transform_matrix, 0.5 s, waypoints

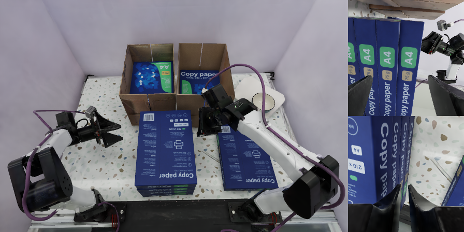R 269 -95 173, 33 34 -88, 15 -94 -31, 14. L 278 237 167, 44 -88 -20, 10 -17 98, 87. Camera -80 -1 851, 54 1 -84, 0 -100 -2
right matrix: 0.932 0.145 0.332 0.269 0.024 -0.939 0.342 -0.095 0.361 -0.311 -0.879 0.173; gripper: 0.014
left matrix: 0.893 0.097 0.440 0.278 0.450 -0.171 -0.876 0.237 -0.010 0.980 -0.197 0.167; gripper: 0.087

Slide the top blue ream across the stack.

right matrix: 0.930 0.143 0.337 0.273 0.019 -0.937 0.348 -0.079 0.366 -0.317 -0.875 0.177
left matrix: 0.895 0.097 0.436 0.278 0.447 -0.173 -0.878 0.237 -0.009 0.980 -0.198 0.168
